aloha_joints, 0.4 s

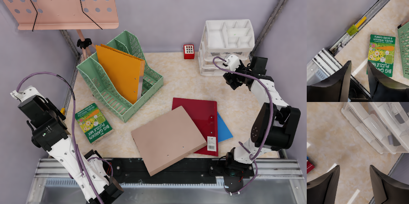R joints -13 91 64 -18 -29 -52, 422 -346 149, 72 32 -62, 62 -71 35, 59. L joints 43 41 67 -61 -2 -1, 139 440 288, 58 57 -58, 70 -71 0, 30. Camera -169 13 937, 50 4 -87, 1 -100 -4
[0.747, 0.720, 1.165, -1.068, -0.028, -0.021, 0.32, -0.231, 1.585, 1.120, -0.321, -0.498, -0.911, 0.64]

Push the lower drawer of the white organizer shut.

done
